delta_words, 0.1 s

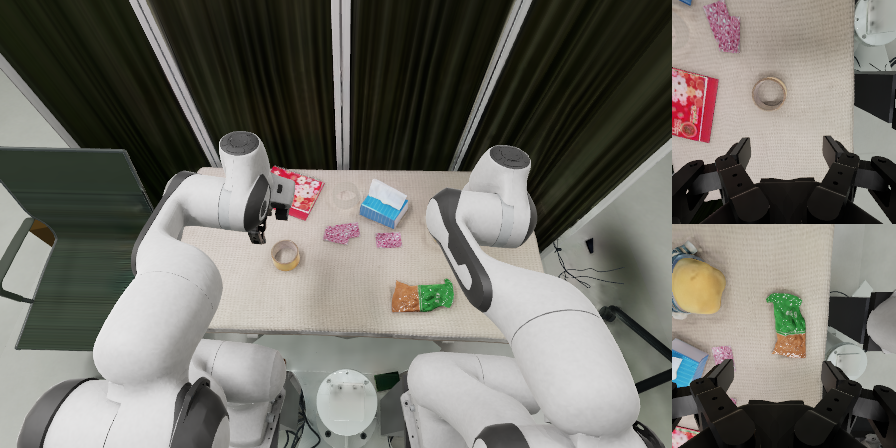R 299 845 432, -2 100 -2, -8 -2 -100, 85. L -177 848 484, -2 100 4, -11 4 -99, 71. Camera 1151, 1 86 50, 100 -1 0

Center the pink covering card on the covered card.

L right 69 down 57 away 44 tipnear 2 cw 2 tipright 1
